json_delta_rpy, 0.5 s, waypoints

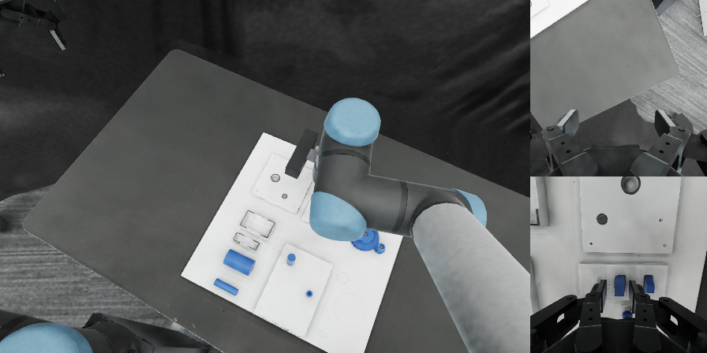R 473 8 46, 0 0 -100, 100 0 0, 27. L 351 469 363, -1 0 -100, -87 50 1, 85. Camera 154 -10 766, 39 19 -90, 44 -90 0

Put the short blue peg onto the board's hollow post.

{"right": {"position": {"x": -33.1, "y": 2.4, "z": 43.7}, "rotation": {"roll": 0.1, "pitch": -0.3, "yaw": 0.1}}, "left": {"position": {"x": 0.0, "y": 0.2, "z": -0.1}, "grip": 0.99}}
